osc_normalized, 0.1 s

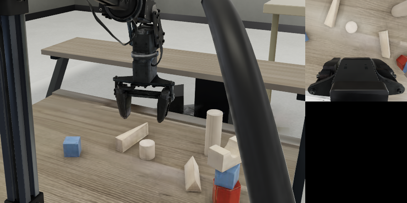R 306 46 121, 0 0 -100, 22 -98 0, 51. Camera -190 -231 378, 82 43 -39, 46 -89 0

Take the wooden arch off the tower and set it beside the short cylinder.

[0.004, -0.093, 0.015, -0.001, 0.002, -0.087, -1.00]
